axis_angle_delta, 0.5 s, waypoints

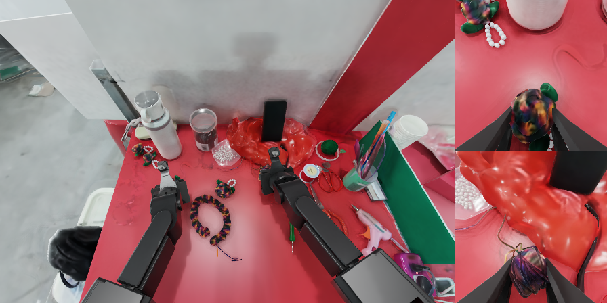R 504 -106 37, 67 18 -72, 26 -96 0, 33. L 458 209 14, 60 17 -79, 26 -97 -1, 39. Base. Camera 223 20 662, 50 1 -87, 1 -100 -1

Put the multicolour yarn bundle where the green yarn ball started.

right position: -0.3 -0.2 -1.0; rotation: -0.43 0.89 -0.13 0.9; gripper: 5.5
left position: 0.2 0.1 0.0; rotation: 0.17 0.16 0.97 0.5; gripper: 6.1
base: 0.0 0.0 0.0
